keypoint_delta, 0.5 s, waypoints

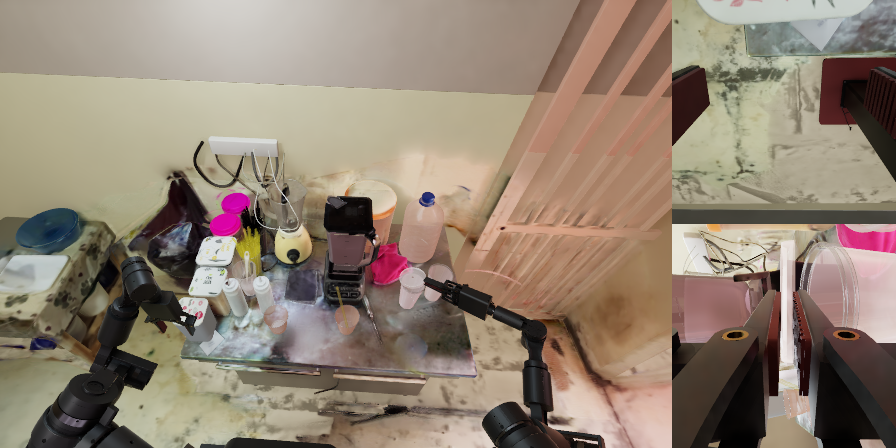R 359 1031 661, -75 23 61, 18 97 -14, 7. L -502 1047 471, -1 100 -2, 100 1 -8, 86. Camera 1228, 1 74 68, 100 -2 0

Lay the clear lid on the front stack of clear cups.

R506511495501507499498493501 L500500500
